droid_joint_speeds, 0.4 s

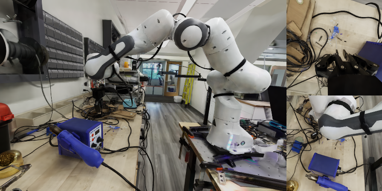R joints 22 44 -35 -89 25 122 -33, 682 -79 106, -6 -5 -100, -23 97 -3, 26. Camera 417 566 361, 2 -98 -19, -100 -3 5

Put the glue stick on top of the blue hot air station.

[-0.06, 0.01, 0.08, -0.06, 0.04, 0.16, -0.20, 0.71]
